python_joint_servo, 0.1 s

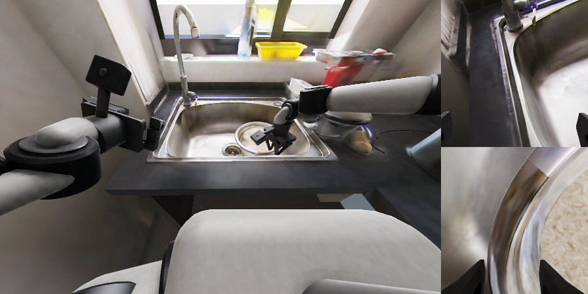R joints -84 57 -84 -117 4 29 -75, 405 -156 -92, -13 -4 -99, 93 33 -13, 39. L joints -151 121 -127 -142 76 39 11, 325 249 114, 93 -6 -36, -17 -95 -28, 89. Torso joints 320. Base. Camera 65 61 282, 70 0 -72, 0 -100 0
right.servo_j([-1.472, 1.002, -1.473, -2.036, 0.072, 0.510, -1.308])
right.gripper.move(0.039)
left.servo_j([-2.637, 2.111, -2.210, -2.483, 1.323, 0.674, 0.187])
left.gripper.move(0.089)
torso.move(0.320)
base.move(0.000, 0.000, 0.000)

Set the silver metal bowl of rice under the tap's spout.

right.servo_j([-1.453, 0.998, -1.486, -2.032, 0.062, 0.510, -1.290])
right.gripper.move(0.040)
base.move(0.000, 0.000, 0.001)
